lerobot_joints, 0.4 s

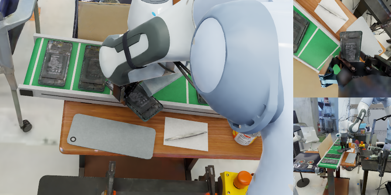R joints -8 26 13 -125 -12 148 -23, 548 58 78, -3 -1 -100, -60 80 1, 75. Camera 1 200 893, 54 -18 -82, -9 -98 15
{"j1.pos": -7.8, "j2.pos": 26.2, "j3.pos": 13.2, "j4.pos": -124.6, "j5.pos": -12.3, "j6.pos": 148.0, "j7.pos": -22.7, "grip.pos": 86}

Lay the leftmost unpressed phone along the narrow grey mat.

{"j1.pos": -10.0, "j2.pos": 21.3, "j3.pos": 20.3, "j4.pos": -138.8, "j5.pos": -19.4, "j6.pos": 157.8, "j7.pos": -45.5, "grip.pos": 71}
